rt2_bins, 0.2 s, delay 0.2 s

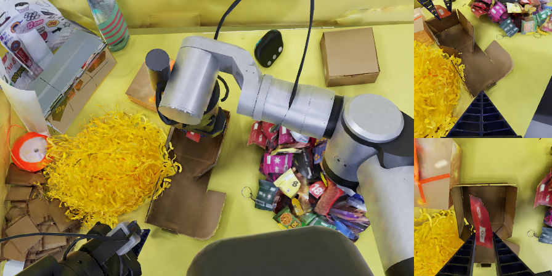R 375 16 98, 1 0 -100, -42 -91 -1, 28. L 192 137 99, 39 -63 -67, -85 -52 0, 0. Camera 146 26 1122, 20 -3 -98, -15 -99 0

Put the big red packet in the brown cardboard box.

0 128 128 114 128 127 128 218 128 128 128 128 128 128 255
